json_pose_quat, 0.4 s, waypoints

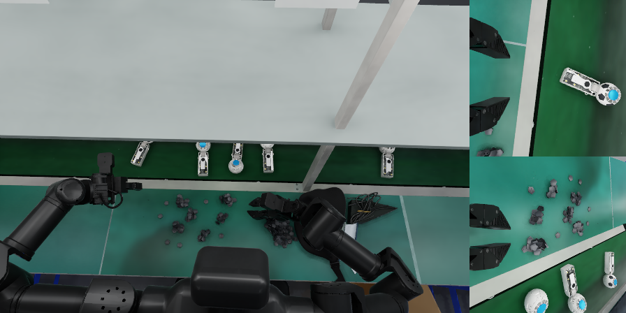R 353 -68 79, 17 62 -77, 98 -20 5, 23. L 405 420 100, 27 3 -96, 13 -99 1, 66. Camera 38 -19 1224, 42 2 -91, 5 -100 0
{"right": {"position": [0.353, -0.068, 0.079], "rotation": [0.195, -0.723, -0.601, -0.279], "gripper": 0.023}, "left": {"position": [0.405, 0.420, 0.100], "rotation": [0.007, -0.988, -0.067, -0.138], "gripper": 0.066}}

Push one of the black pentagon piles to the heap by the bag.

{"right": {"position": [0.358, -0.052, 0.070], "rotation": [0.207, -0.675, -0.678, -0.203], "gripper": 0.022}, "left": {"position": [0.376, 0.476, 0.103], "rotation": [0.014, -0.988, -0.087, -0.128]}}
